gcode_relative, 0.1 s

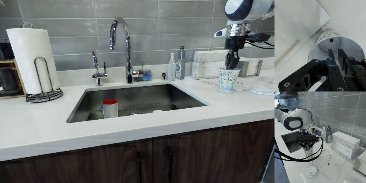R 491 -162 91, 0 0 -100, -66 75 0, 15. Camera 123 531 231, 85 -43 -32, -46 -89 -4

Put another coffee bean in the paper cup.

G91 G1 X0.0 Y0.0 Z0.0 A0.0 B0.0 C0.0 S15.3
